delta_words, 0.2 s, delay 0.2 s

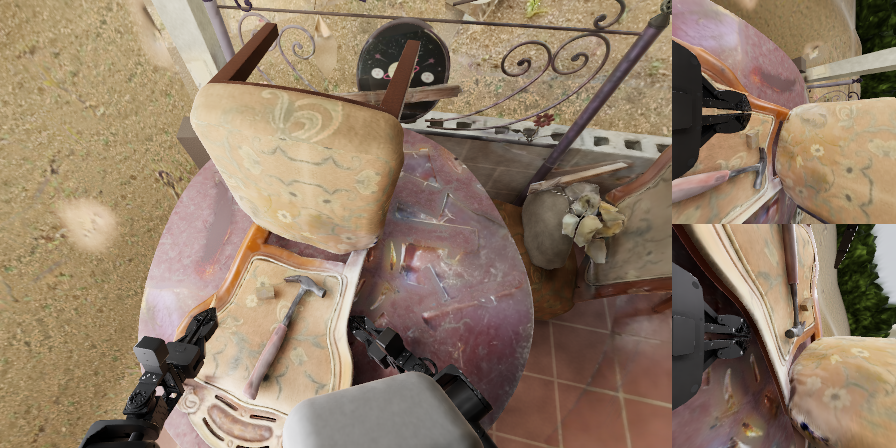R -11 921 180, -62 49 61, 70 -1 72, 0. L -368 791 179, 15 48 87, 99 -1 -16, 0. Camera 960, -6 88 47, 100 6 0

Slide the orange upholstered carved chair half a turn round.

R left 32 up 15 tipaway 1 ccw 2 tipleft 2 L left 11 near 9 ccw 1
